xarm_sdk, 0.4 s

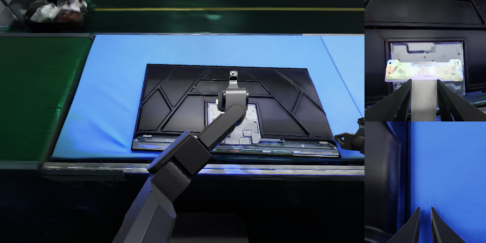R 481 -604 44, 61 4 -79, -7 -99 -10, 15. L 551 -90 199, 44 -18 -88, -10 -98 15, 37. Camera 141 98 806, 48 1 -88, 1 -100 0
right.set_servo_cartesian([480.6, -604.4, 44.2, -172.5, -37.3, -8.6])
right.set_gripper_position(127)
left.set_servo_cartesian([550.6, -89.5, 199.3, 170.3, -27.0, -1.6])
left.set_gripper_position(310)

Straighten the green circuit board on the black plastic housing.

right.set_servo_cartesian([480.5, -604.2, 44.2, -172.4, -37.3, -8.5])
right.set_gripper_position(128)
left.set_servo_cartesian([520.9, -90.1, 150.0, 178.0, -23.4, -2.7])
left.set_gripper_position(295)
